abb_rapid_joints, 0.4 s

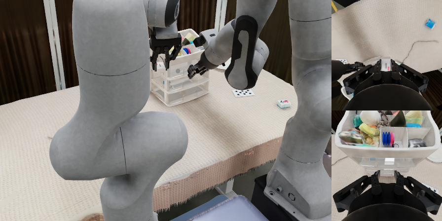R joints -122 -17 118 -157 -37 212 -12, 512 -203 140, 63 9 -77, 15 -99 0, 46. L joints -9 -6 -23 -136 2 141 114, 453 -26 240, 19 -4 -98, 23 97 0, 29. Camera -454 363 734, 75 -34 -57, -41 -91 0
T_ROB_R: MoveAbsJ [-121.9,-16.7,117.7,-157.2,-36.9,212.2,-12.2], vmax, fine, tool0;
T_ROB_R: g_MoveTo 45.5;
T_ROB_L: MoveAbsJ [-9.4,-5.7,-22.5,-135.6,2.2,140.5,114.5], vmax, fine, tool0;
T_ROB_L: g_MoveTo 28.6;

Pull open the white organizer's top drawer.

T_ROB_R: MoveAbsJ [-122.8,-17.0,118.9,-155.9,-37.5,211.4,-11.0], vmax, fine, tool0;
T_ROB_R: g_MoveTo 45.8;
T_ROB_L: g_MoveTo 0.5;
